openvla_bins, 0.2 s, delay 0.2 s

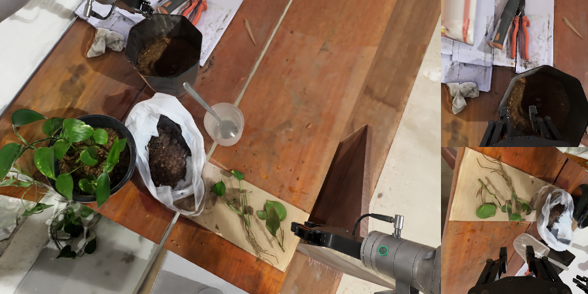R 155 151 585, -51 -4 86, -85 -11 -51, 27. L -172 -290 664, 16 -12 98, 94 34 -11, 32. Camera 769, 0 -30 -95

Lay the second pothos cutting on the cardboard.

128 128 129 127 128 128 99 128 128 128 128 128 128 114
